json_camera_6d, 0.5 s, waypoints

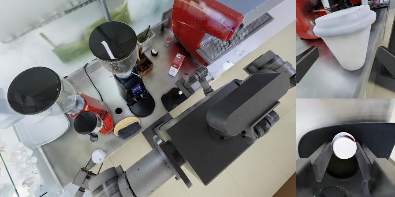R 277 -52 1054, -3 26 97, 62 76 -19, 29. L -371 458 886, 36 -82 45, 88 46 12, 79. Camera 1038, 1 -26 -97
{"right": {"position": [0.277, -0.052, 1.054], "rotation": [0.786, -0.591, 0.178, 0.617, 0.765, -0.185], "gripper": 0.029}, "left": {"position": [-0.371, 0.458, 0.886], "rotation": [0.302, -0.354, -0.885, 0.882, 0.456, 0.118], "gripper": 0.079}}

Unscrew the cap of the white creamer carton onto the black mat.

{"right": {"position": [0.279, -0.050, 1.066], "rotation": [0.784, -0.596, 0.174, 0.621, 0.762, -0.184], "gripper": 0.050}, "left": {"position": [-0.354, 0.420, 0.905], "rotation": [0.299, -0.351, -0.887, 0.883, 0.454, 0.118], "gripper": 0.075}}
